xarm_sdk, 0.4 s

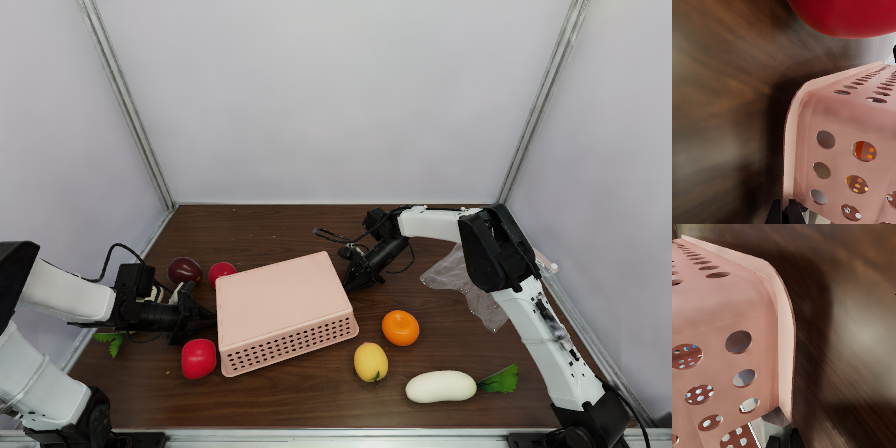R 342 -20 29, -41 73 -54, 16 -53 -83, 5. L 258 278 20, 32 -77 -55, 22 -51 83, 6. Camera -173 1 651, 78 0 -63, 0 -100 0
right.set_servo_cartesian([341.7, -20.2, 29.1, -123.1, 5.5, 25.7])
right.set_gripper_position(47)
left.set_servo_cartesian([258.0, 278.1, 19.9, 123.7, 0.2, 22.8])
left.set_gripper_position(50)

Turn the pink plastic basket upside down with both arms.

right.set_servo_cartesian([345.1, -15.4, 19.3, -123.2, 5.4, 25.8])
right.set_gripper_position(0)
left.set_servo_cartesian([255.3, 269.6, 22.3, 123.7, 0.8, 20.9])
left.set_gripper_position(0)
